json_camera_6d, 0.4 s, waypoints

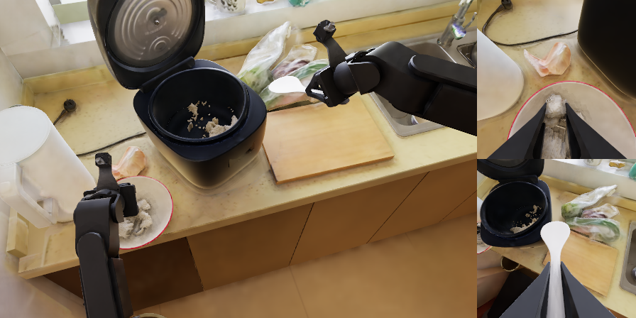R 151 -140 691, -45 4 89, 77 -50 40, 16. L -270 81 793, -8 -13 99, 99 -12 7, 28. Camera 773, 0 -56 -83
{"right": {"position": [0.151, -0.140, 0.691], "rotation": [-0.460, -0.866, -0.195, 0.767, -0.499, 0.404], "gripper": 0.016}, "left": {"position": [-0.270, 0.081, 0.793], "rotation": [-0.112, -0.985, -0.135, 0.990, -0.122, 0.067], "gripper": 0.028}}

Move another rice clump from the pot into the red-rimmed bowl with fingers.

{"right": {"position": [0.151, -0.140, 0.691], "rotation": [-0.461, -0.866, -0.194, 0.767, -0.499, 0.404], "gripper": 0.000}, "left": {"position": [-0.273, 0.088, 0.800], "rotation": [-0.104, -0.988, -0.114, 0.991, -0.113, 0.074], "gripper": 0.025}}
